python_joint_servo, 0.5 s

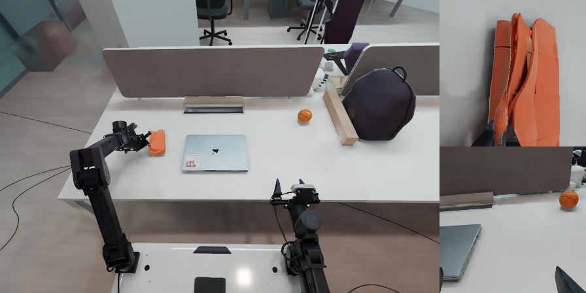R joints 3 1 1 -1 0 5, 246 -294 175, 100 4 -4, 4 -99 -9, 88. L joints 12 124 91 -20 24 -20, 539 351 47, 58 -28 -76, 27 -82 50, 9. Camera -120 -54 863, 62 3 -79, 1 -100 -2
right.servo_j([0.045, 0.023, 0.021, -0.012, -0.001, 0.090])
right.gripper.move(0.088)
left.servo_j([0.216, 2.171, 1.580, -0.354, 0.419, -0.355])
left.gripper.move(0.009)

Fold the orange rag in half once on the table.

left.servo_j([0.252, 2.193, 1.556, -0.244, 0.453, -0.351])
left.gripper.move(0.000)
